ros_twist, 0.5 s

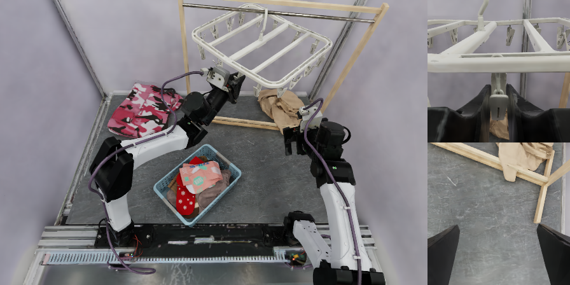R 272 -315 258, 90 5 -43, 16 -96 21, 86. L 398 -100 421, 68 -59 45, -65 -76 -1, 16. Camera -193 1 891, 57 -2 -82, -1 -100 2

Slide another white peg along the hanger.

right_twist: {linear: {x: 0.000, y: 0.000, z: 0.000}, angular: {x: 0.00, y: 0.00, z: 0.00}}
right_gripper: {position: 0.086}
left_twist: {linear: {x: -0.001, y: 0.001, z: 0.001}, angular: {x: -0.02, y: 0.01, z: -0.72}}
left_gripper: {position: 0.015}
